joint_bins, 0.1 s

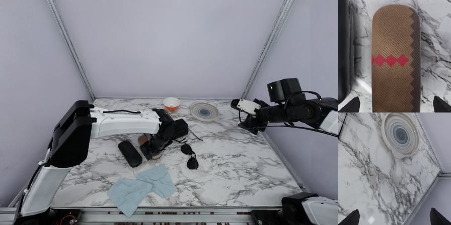R joints 12 65 55 -36 0 -50, 320 -332 201, 68 14 -72, 67 -52 53, 83. L joints -60 132 107 -71 -22 -103, 265 65 45, 31 27 -91, 66 -75 0, 89. Camera -94 0 571, 77 -1 -64, 0 -100 1

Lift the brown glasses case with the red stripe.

128 128 128 128 128 128 223 128 128 127 129 128 128 239
